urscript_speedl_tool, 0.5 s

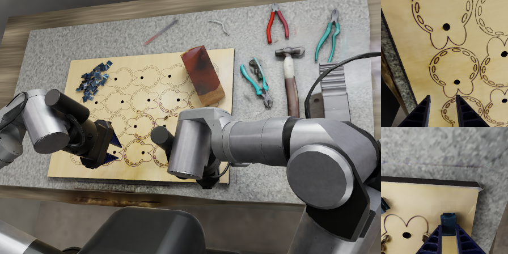R -174 829 142, 0 100 0, 3 0 -100, 17. L -428 762 196, -1 100 0, 26 0 97, 30. Camera 870, -26 92 30, 96 27 0

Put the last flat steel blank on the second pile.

speedl(in_tool([-0.001, 0.001, -0.085, 0.00, 0.00, 0.01]), a=5) # right
rq_move(181) # right
speedl(in_tool([0.000, 0.000, 0.000, 0.00, 0.00, 0.00]), a=5) # left
rq_move(182) # left
